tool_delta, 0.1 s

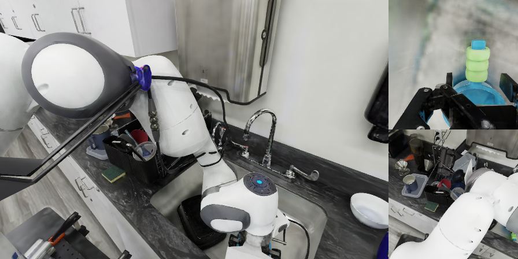R 159 663 295, 8 100 -2, -92 8 39, 69. Camera 740, -2 51 86, 100 3 0

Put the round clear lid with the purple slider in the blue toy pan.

R500533424497500505519
